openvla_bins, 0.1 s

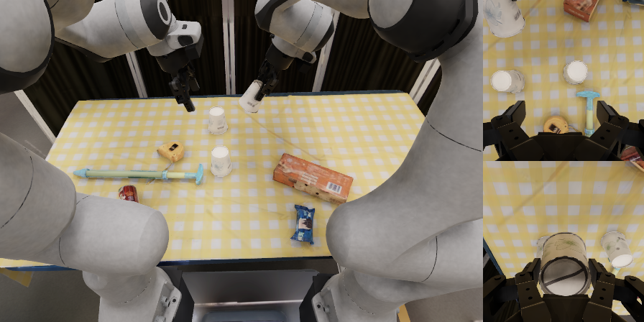R 53 -221 897, -43 60 68, 2 76 -65, 56. L -132 -172 787, 27 63 73, -2 76 -65, 85. Camera 739, -1 -65 -76

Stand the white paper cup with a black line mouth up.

128 127 126 128 122 133 168 136 124 136 128 132 124 255
